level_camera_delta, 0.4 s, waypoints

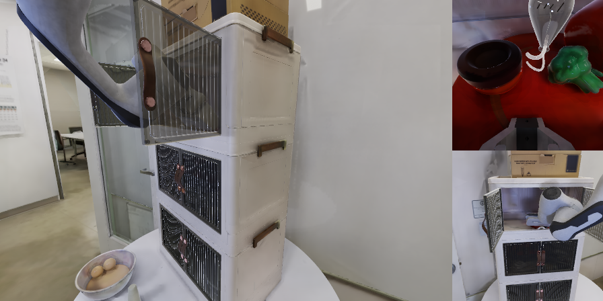R -57 67 596, 54 75 39, 57 2 -82, 0. Camera 629, 0 20 98, 100 -1 0

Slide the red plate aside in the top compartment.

R479518508491500508500
